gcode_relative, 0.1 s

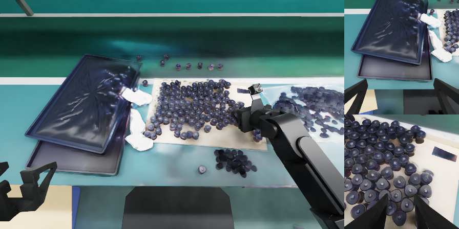R 493 -209 49, 66 22 -72, 30 -95 -2, 39. L 277 323 200, 71 0 -70, 0 -100 0, 99. Base. Camera 218 25 522, 49 1 -87, 0 -100 -1

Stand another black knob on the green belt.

T1 G91 G1 X-3.6 Y-1.2 Z2.2 A0.0 B-0.2 C0.0 S39.2
T2 G91 G1 X0.0 Y0.0 Z0.0 A0.0 B0.0 C0.0 S99.3
